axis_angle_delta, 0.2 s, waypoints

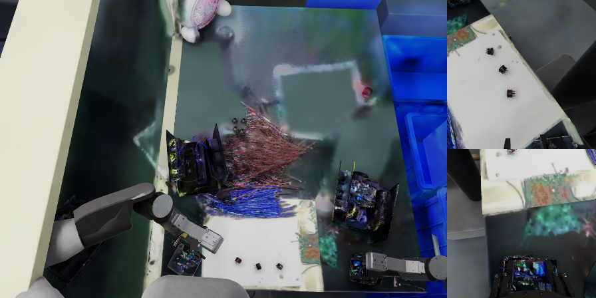R 208 -437 34, 8 56 -82, 99 -14 1, 44. L 247 22 100, -25 -47 -84, -87 50 -2, 44. Camera 77 -15 1195, 40 -1 -92, 2 -100 2

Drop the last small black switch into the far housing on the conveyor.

right position: 0.0 0.0 0.0; rotation: -0.18 -0.53 -0.83 0.1; gripper: 0.0
left position: -0.1 -1.8 -0.5; rotation: -0.65 0.76 -0.08 0.6; gripper: 4.4
